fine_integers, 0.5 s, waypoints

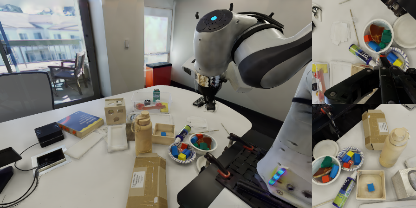R 282 38 362, 19 -53 -83, -62 59 -52, 0. Camera 22 541 631, 67 -59 -46, -65 -76 2
28168,3785,36216,10750,-27910,9141,0

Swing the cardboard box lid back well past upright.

28054,11831,32994,14017,-25120,10174,36
